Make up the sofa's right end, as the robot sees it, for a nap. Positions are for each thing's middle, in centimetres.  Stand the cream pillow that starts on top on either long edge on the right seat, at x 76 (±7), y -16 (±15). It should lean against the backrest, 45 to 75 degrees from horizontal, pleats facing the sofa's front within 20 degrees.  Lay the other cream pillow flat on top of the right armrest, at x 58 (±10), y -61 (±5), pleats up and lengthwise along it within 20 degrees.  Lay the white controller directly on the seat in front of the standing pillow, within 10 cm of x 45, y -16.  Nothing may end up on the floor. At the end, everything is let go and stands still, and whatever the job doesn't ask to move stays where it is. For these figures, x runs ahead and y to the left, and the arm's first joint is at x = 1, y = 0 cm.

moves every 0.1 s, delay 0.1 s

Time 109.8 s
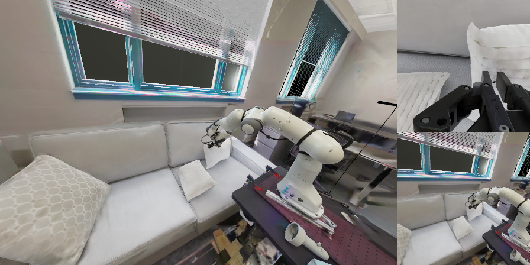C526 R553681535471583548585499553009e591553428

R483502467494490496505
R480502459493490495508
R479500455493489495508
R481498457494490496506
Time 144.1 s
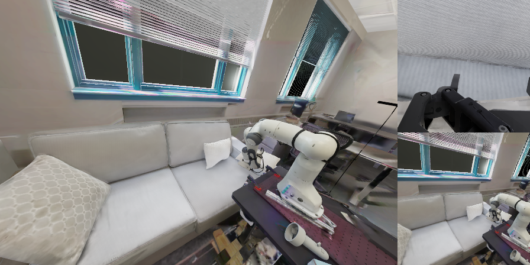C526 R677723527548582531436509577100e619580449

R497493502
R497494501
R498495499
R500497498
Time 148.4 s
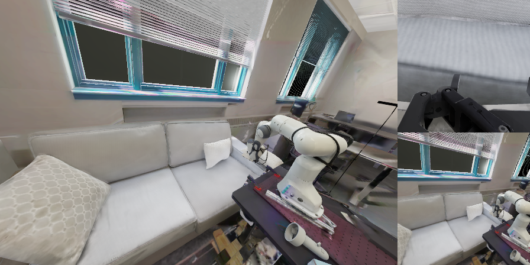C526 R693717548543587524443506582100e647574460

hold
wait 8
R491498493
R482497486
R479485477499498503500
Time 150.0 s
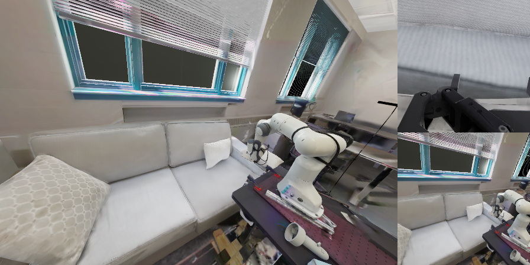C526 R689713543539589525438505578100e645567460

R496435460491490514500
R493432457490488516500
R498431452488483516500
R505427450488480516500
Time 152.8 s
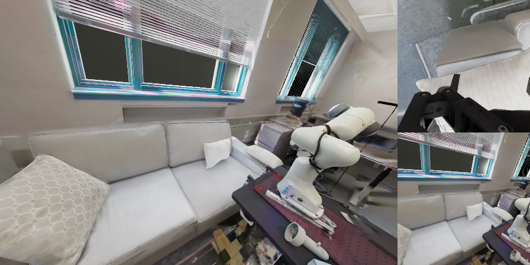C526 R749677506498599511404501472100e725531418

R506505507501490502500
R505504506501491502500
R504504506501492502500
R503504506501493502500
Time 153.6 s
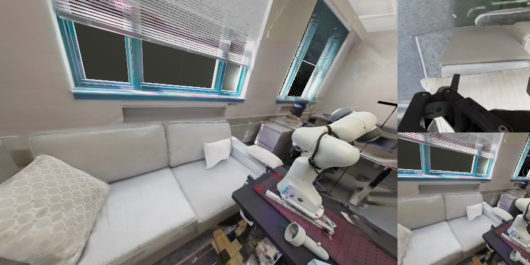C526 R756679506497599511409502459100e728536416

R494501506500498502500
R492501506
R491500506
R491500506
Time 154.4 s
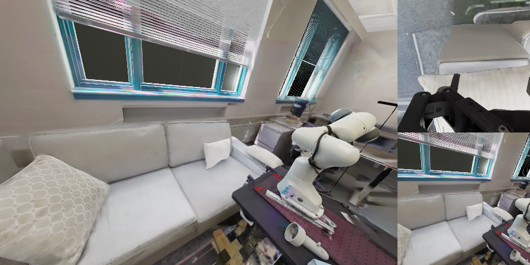C526 R755679507495599511410500457100e728537416

hold
hold
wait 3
R501515499501498500500
R502530500501497501500
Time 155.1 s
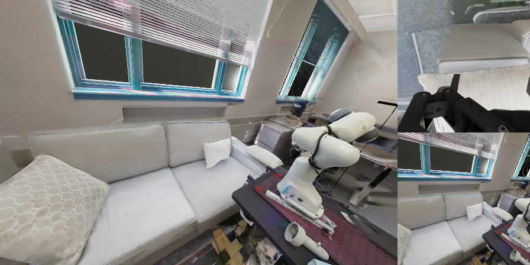C526 R755679508494599511410500457100e728537417

R503538501501496501500
R504547503502496501500
R505551505503495500500
R505547507503495499500
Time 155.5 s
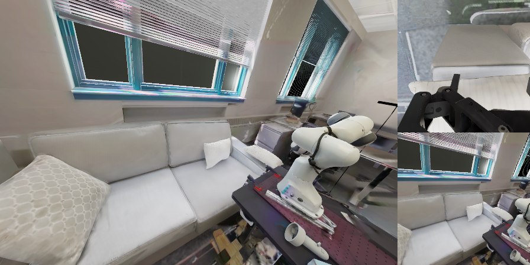C526 R754689506491599511412497453100e729545417

R506548511504495499500
R506549513504495498500
R507544514504496498500
R500535522504497497500
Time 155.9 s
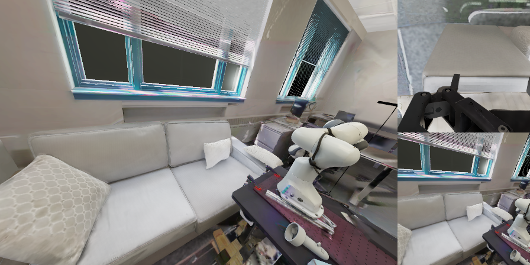C526 R754700507489599511414496449100e730556419

R494526531503498497500
R489515539503498497500e481522528
R486507544502499497500e478516531
R485503544502499497500
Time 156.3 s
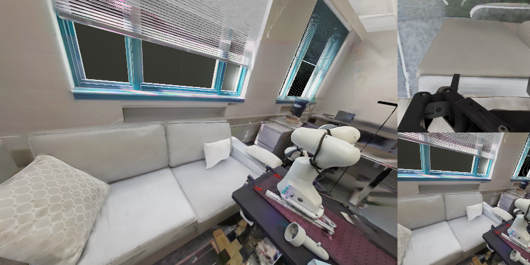C526 R751710513488598513415497447100e727566423

R485501543501500497500
R485502540
R485503538
R491497523
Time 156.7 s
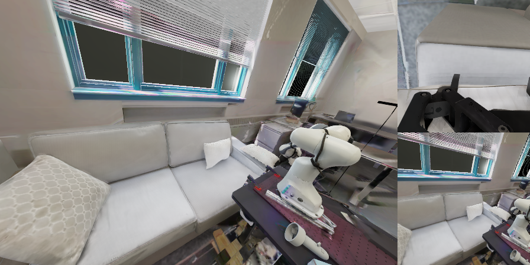C526 R745709526489598514417499445100e721569431

R497491509
R502477488499504499500
R506463472498505498500e512445491
R497443465496508497500e509418491
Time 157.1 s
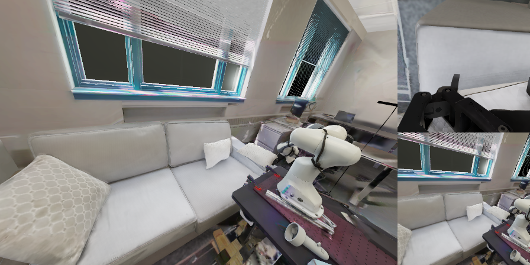C526 R743708530490598514416499445100e719568434

R487427461494510496500
R484438465494508497500
R478433462493509497500
R476431459493510497500
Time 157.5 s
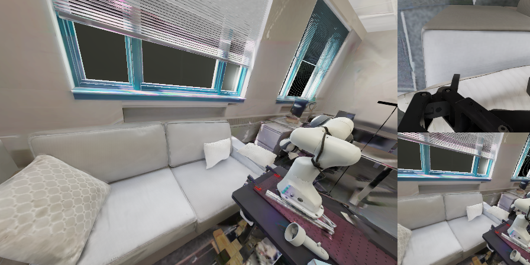C526 R742695526492599512414500450100e720554433

R473425456492512496500
R479440461494509496500e477422489
R479436459493510496500
R485455464494508496500
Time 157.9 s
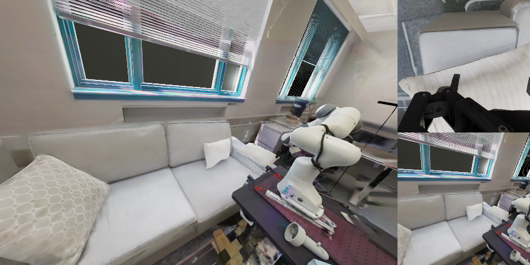C526 R736678521495600508410499456100e717534431

R489470470495506497500
R494483476496504497500
R496491481497503498500
R497495484498503498500
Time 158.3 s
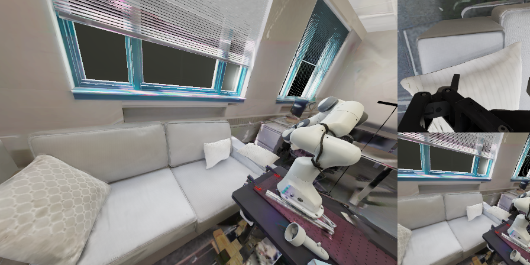C526 R733668516497600505408499460100e713523429

R498495486498503498500
R498494490499502498500
R498493495
R499495499
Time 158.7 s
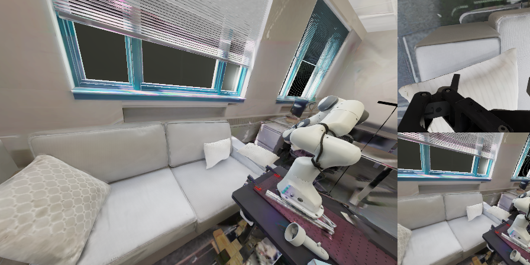C526 R733668512498600502407499462100e712521428

R500498501
hold
R501503502
R500503502
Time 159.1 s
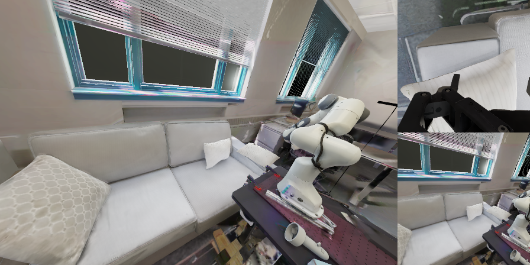C526 R733666512499600502407500462100e711519428

R500503502
R500503503
R500503502
R500503502
R500503502
R500503502
R500502502
R501502502
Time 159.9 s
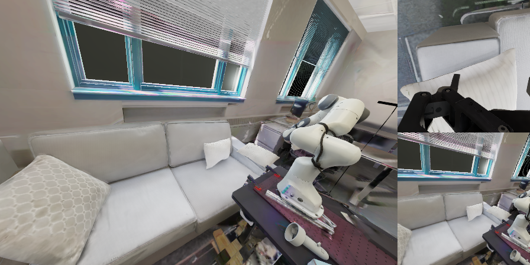C526 R733667512499600503407500463100e711519428

R501501502
R502500503
R502500503
R502500502
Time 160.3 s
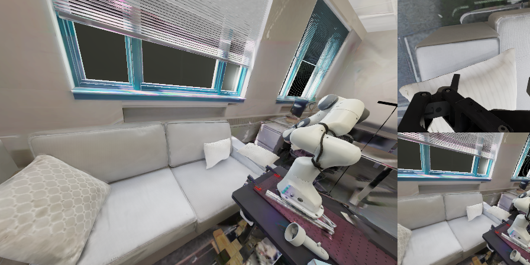C526 R732667512499600503407500463100e711519428

hold
hold
hold
hold
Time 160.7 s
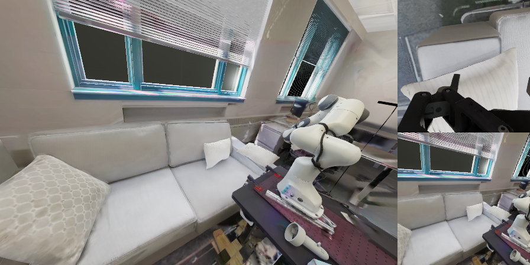C526 R733667512499600503407500462100e711520428

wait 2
R486505503501507500500
R473511506503514500500
R471511506503515500500
R464515505503518499500
R462515504504521499500
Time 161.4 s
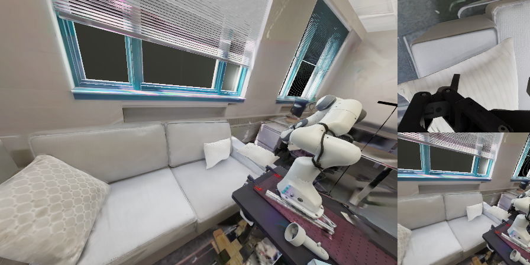C526 R727670515498600506404500471100e710521431

R470512502503519498500
R468512501503521498500
R466512502504523498500
R473509500504520498500
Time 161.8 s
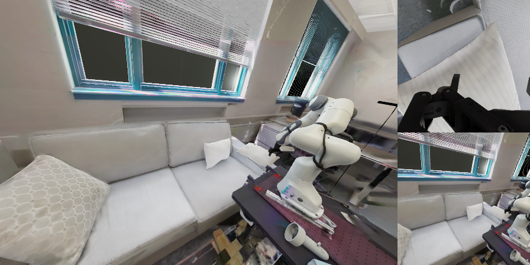C526 R717674518499600509401501486100e705522436

R469511501504521498500
R467512502504522499500
R474509501503520499500
R471512503504521499500
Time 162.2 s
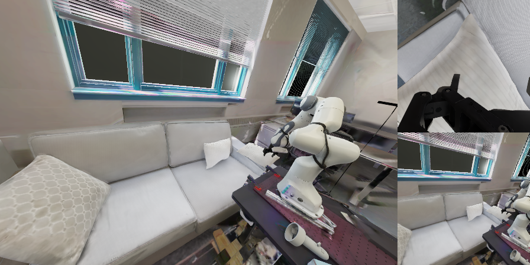C526 R707678520502599513400502504100e696523443

R471515505505524498500
R478512503504521498500
R476517507505521497500
R477521511506523496500
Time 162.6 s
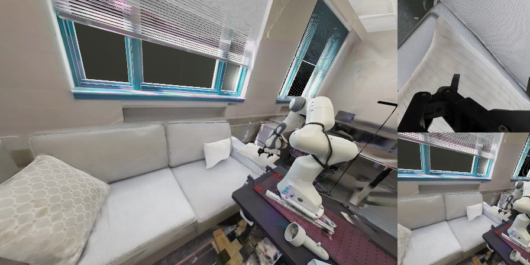C526 R696684523506598517403502524100e682526451

R485518510506520496500
R486523516507520495500
R488527521508521494500
R494525521508520494500
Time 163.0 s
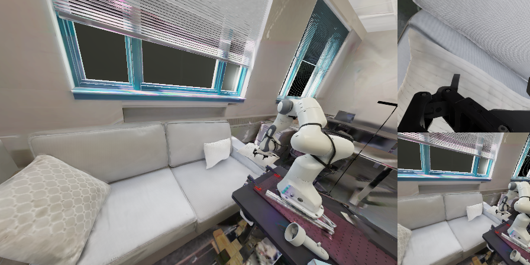C526 R688690525512597519409504540100e667533457

R494530525508520493500
R494533528509520493500
R497530528509518493500
R496533529509519492500
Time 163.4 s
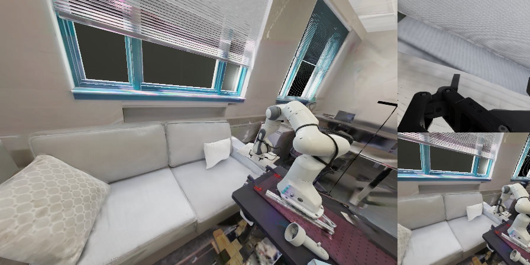C526 R684699530521595522417506556100e651544460

R495535530509520492500
R497532529508519492500
R499534530508518492500
R503536532508518492500
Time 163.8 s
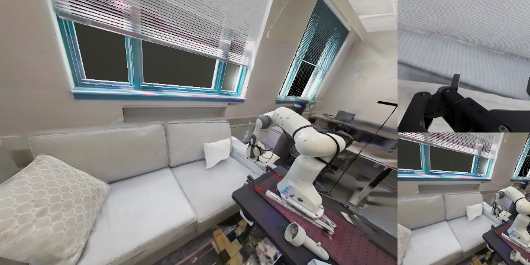C526 R680709537531592524428506569100e638559460

R506532530508516493500
R515529530507513494500
R522526529506510495500
R528513527505508496500
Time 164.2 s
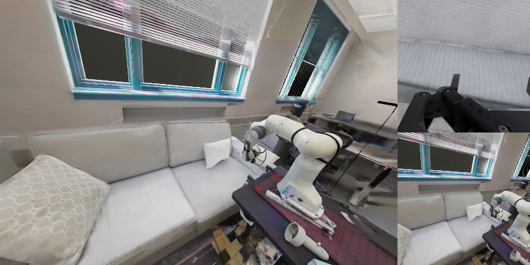C526 R680718543539589524437507578100e632575456

R530501526504506498500
R525490521503505499500
R522482518502505500500
R517477514501504500500
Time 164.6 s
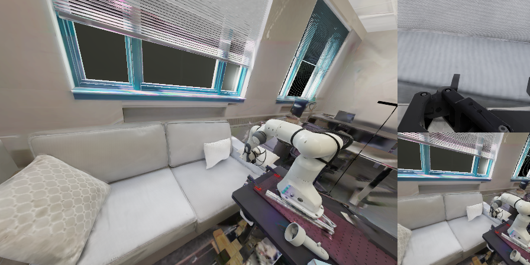C526 R687721548543587526440506580100e636582456

R514475510500503500500
R512472507499503500500
R511470505498503500500
R503472495498503500500
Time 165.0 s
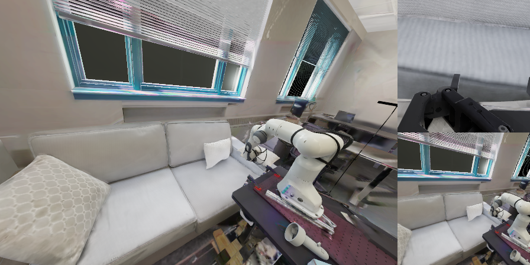C526 R689718551543586527440504580100e638581456

R494475486498503500500e487465504
R486475476497503501500e480459503
R478473470497503502500
R473458463496504507500
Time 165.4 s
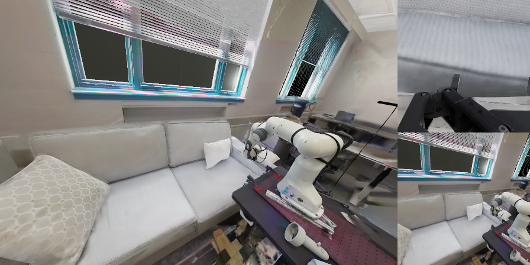C526 R688713551543586526440506580100e636576457

R470443458494504511500
R470429453492504515500
R478438460492503512500
R477434457491502514500
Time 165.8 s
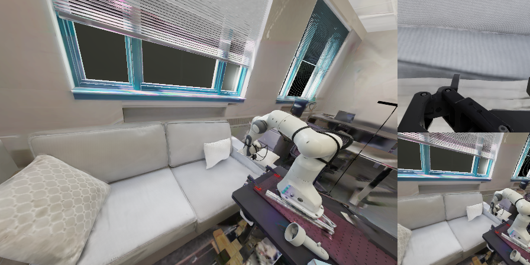C526 R680703545538590523441504581100e632561458

R475432452491502515500
R481447457492502512500
R478441454491502513500
R485454462492502510500
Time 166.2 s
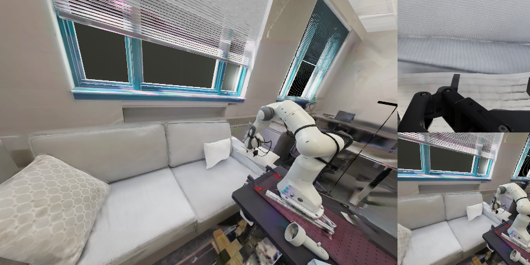C526 R674691539529594519441502581100e636542457

R489467468494501507500
R495477476495501505500
R499486480496501503500
R500491483497501502500
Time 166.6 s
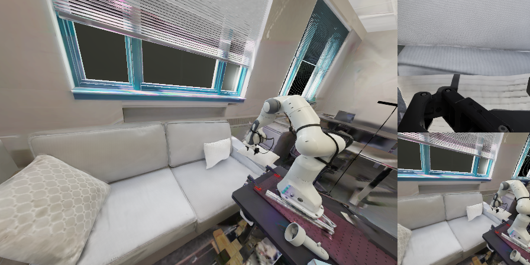C526 R670681533522596515441501581100e640529455

R501491485497501502500
R501491489
R501491493
R501493497
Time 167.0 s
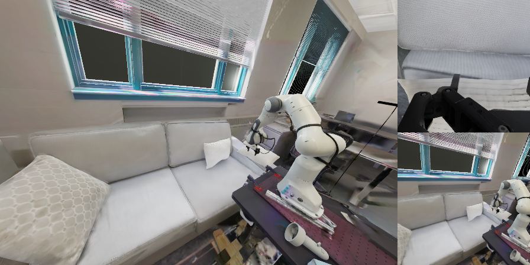C526 R670680530521597512442502581100e641527454

R500497499
hold
R499503501
R500504501
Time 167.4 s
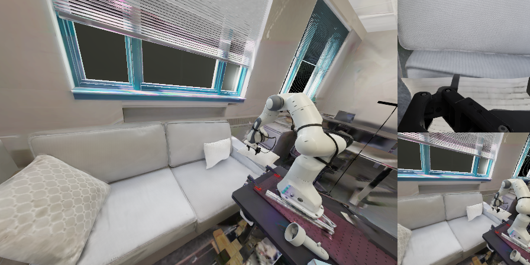C526 R670678529520597512442502581100e642524453

R501503502
R502503502
R502503503
R501503503
R501503503
R501503503
R501503503
R501502503
R501501504
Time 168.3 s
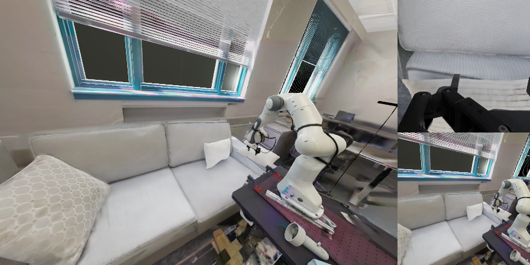C526 R670679528520597511442502581100e642525453

R501500504
R501500503
R501500502
hold
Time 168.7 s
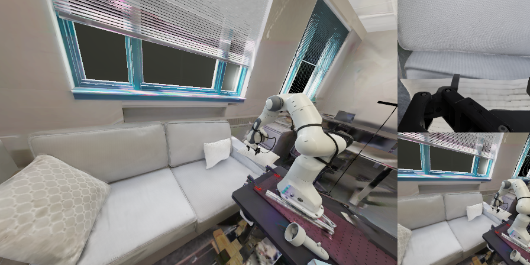C526 R670679529520597512442502581100e642525453

hold
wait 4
R489492492500499500500
R479485483499497500500
R469478475499495501500
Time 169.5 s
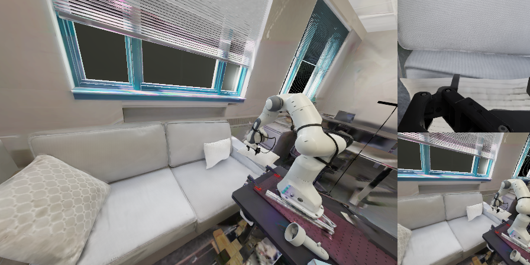C526 R670679529520597512441502581100e641525453

R472477473499496501500
R471472468498495502500
R472469465498495502500
R470466462498494502500
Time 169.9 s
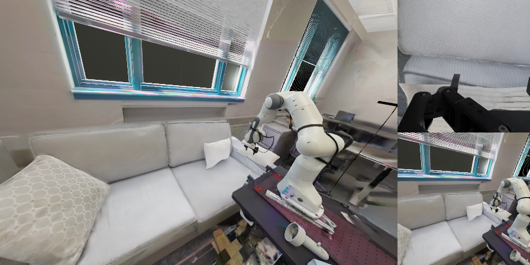C526 R661676525519597512437503578100e637521450

R475469466498495502500
R473469464498495502500
R472468463498495502500
R470467461497494502500
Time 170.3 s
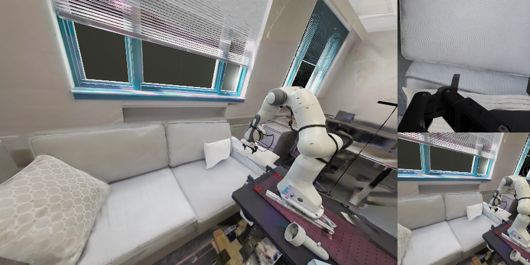C526 R654671519518598512434503575100e635515446

R475470466498495502500
R474469464497495502494
R474469463497495502494
R471467460497494502500
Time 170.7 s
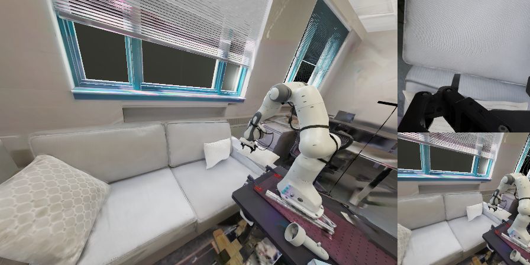C526 R645665513516598512429503571098e633508440

R476471464497496502500
R475470462496496502500
R474469461496495502500
R471467459496494502500
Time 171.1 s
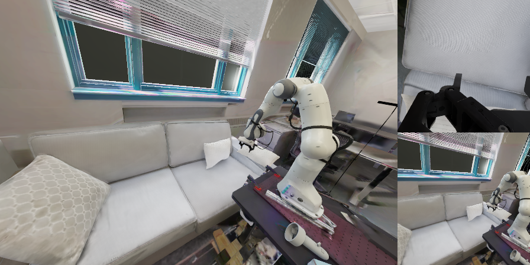C526 R636659506513598512425502566094e631501432

R477470464496495502500
R476470462496496502500
R476469462496495502500
R473467460496494501500
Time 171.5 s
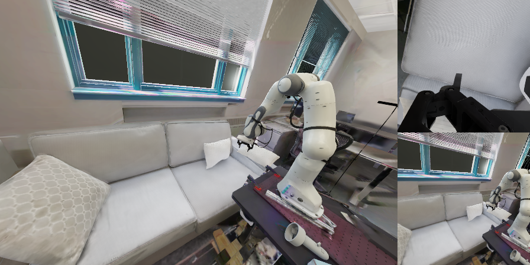C526 R628654500511599511421502562094e632496426

R478471464496496501500
R476470463496496501493
R475470462496495502493
R473468461496494502495
